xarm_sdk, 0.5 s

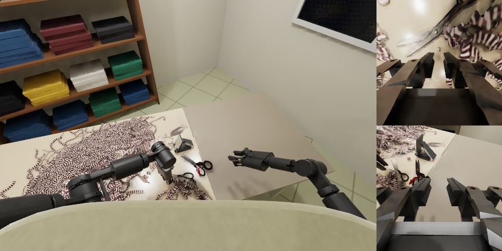R 544 -224 176, 53 49 -69, 67 -74 -1, 31. L 468 138 38, -1 1 -100, -72 -70 0, 19. Base. Camera 120 0 944, 64 2 -77, 0 -100 -2
right.set_servo_cartesian([544.2, -224.3, 176.4, -179.5, -46.0, 42.0])
right.set_gripper_position(344)
left.set_servo_cartesian([468.4, 138.4, 37.9, -179.9, 1.0, -46.0])
left.set_gripper_position(210)
base.move(0.0, 0.0, 0.0)

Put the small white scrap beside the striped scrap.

right.set_servo_cartesian([544.3, -224.1, 176.3, -179.5, -46.1, 42.0])
right.set_gripper_position(347)
left.set_servo_cartesian([468.3, 139.1, 30.4, -179.9, 1.0, -46.0])
left.set_gripper_position(225)
